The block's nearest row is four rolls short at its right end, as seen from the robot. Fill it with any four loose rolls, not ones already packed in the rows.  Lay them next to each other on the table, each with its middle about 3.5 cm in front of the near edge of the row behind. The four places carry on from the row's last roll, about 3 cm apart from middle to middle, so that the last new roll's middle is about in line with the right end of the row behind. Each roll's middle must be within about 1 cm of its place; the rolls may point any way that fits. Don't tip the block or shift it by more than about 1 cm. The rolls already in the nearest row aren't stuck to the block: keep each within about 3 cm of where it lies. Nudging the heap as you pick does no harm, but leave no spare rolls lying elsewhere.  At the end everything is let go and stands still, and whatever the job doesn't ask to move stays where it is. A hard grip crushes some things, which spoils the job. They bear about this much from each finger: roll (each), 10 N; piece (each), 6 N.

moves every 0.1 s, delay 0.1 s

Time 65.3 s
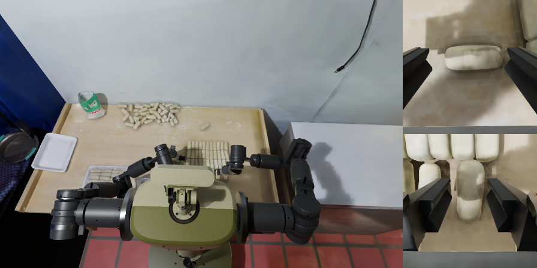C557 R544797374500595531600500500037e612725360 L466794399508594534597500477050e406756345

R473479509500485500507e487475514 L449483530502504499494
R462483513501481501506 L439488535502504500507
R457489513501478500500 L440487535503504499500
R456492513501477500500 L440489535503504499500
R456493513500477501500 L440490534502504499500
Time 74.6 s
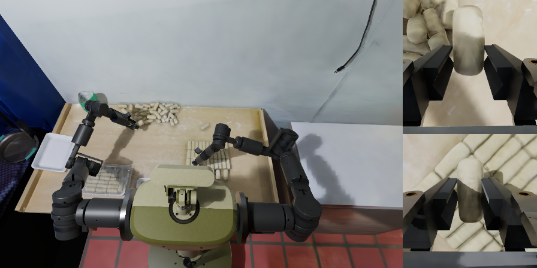C557 R509787386477594526576501565023e598718366 L410786442540588526556500417031e362734356

R566501485501527499500 L557502457500521500500
R565503484500527500500 L557504457500521500500
R567505483500527500500 L557503457500522500500
R566505484500527499500 L556504457499522500500
R565505484500527499500 L556505458500521500500
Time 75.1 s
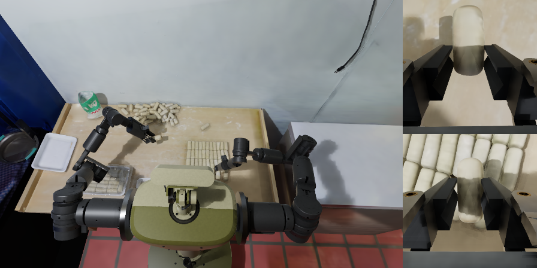C557 R543790375493594532598501518023e615716362 L440787419547588509519500402031e370740355

R544516492501516499500e509416512 L557506457500521500500
R528528499501507498500e503482501 L557506457500522500500
R509530498500503499500 L548512464500518500500
R501525499 L540519470500515500500e528511498
R494514501 L522526484500508500500e518513493
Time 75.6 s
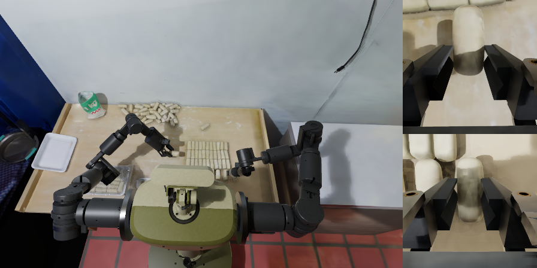C557 R555801374500594534600500501023e619698365 L466793398546588492483500401031e381743357

R491505502 L507529495
R490502502 L499522500
R490501502e489495504 L500513499
R493500502500500501509e492493503 L500506500500500500513
R496500501500500501509 L500502500500500500513
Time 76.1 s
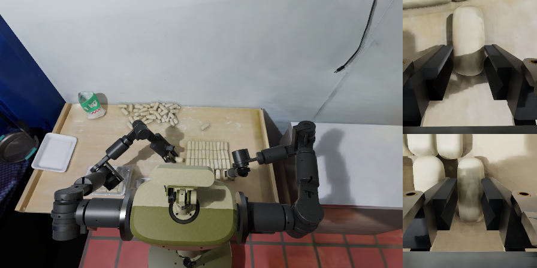C557 R552803374500594534600500501025e615700366 L468803397546588491482500402033e385747354

R499500500500500500507 L500500500500500500511
hold
hold
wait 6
R500492500 L500496500
R500484500 L500491500
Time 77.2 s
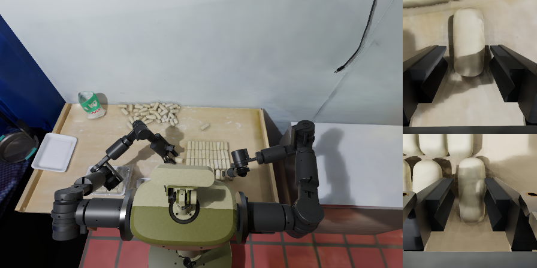C557 R551802374499594533600500501031e614698367 L468803397546588491482500402042e384747355

R488474504500494500520 L498480500
R477467507500488500520 L497470501
R458474513500479500515 L481470504500495502500
R442484517499472500500 L464474507501490505500
R436489518499470501500 L454479508501488506500
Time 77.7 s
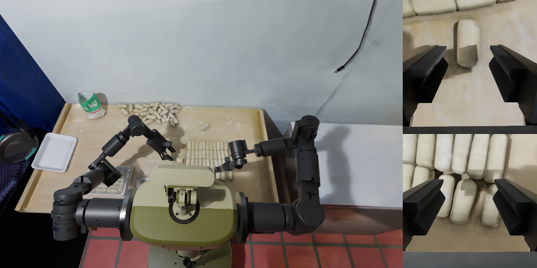C557 R535790379490594531595499532050e609690368 L461790398544590495489499401042e380743357

R436491517499469501500 L452482508501487506500
R436495516499469500500 L451485508500487506500
R435497516499470500500 L450486508500487507500
R435499516499470500500e462523501 L449488508499486507500
R435501515498470500500e456528498 L450489508499486506500
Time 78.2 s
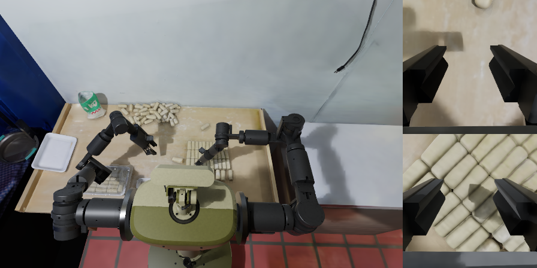C557 R501786391475594521559498581050e592693370 L435781403533594504514500401042e369739356

R440503513498472500500 L457492507499488505500
R444503511498474500500 L464493506499491505500
R461502507499482500500 L475495504500494503500
R475501502499491501500 L485497502500496502500
R489501501500496500500 L493499501
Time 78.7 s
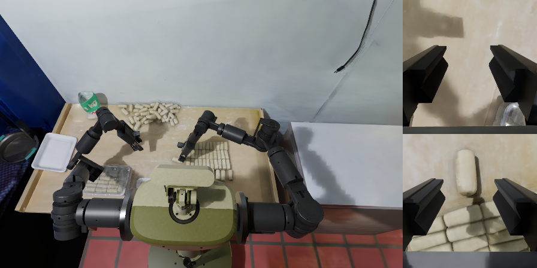C557 R477788397470595508522499597050e572700368 L419778406526596508529500404042e362735355

R497501499 L498500501
Re500505499
Re500505499
hold
hold
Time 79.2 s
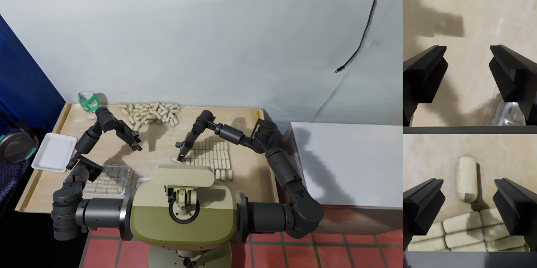C557 R476788396470595508522499598050e569702367 L418778406525596508529500404042e361735355

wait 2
R499505499
R498511498
R495521498500499500500
R493528498
R493526499
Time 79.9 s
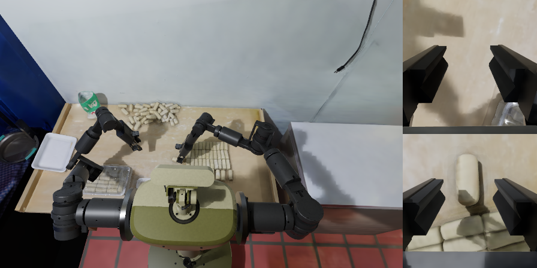C557 R475796396470595507521499598050e567706366 L418778406525596508530500404042e361735355

R493522500
R494516500e492516493
R496511500e494514494
R498506500499500500480
R500502499499500500480
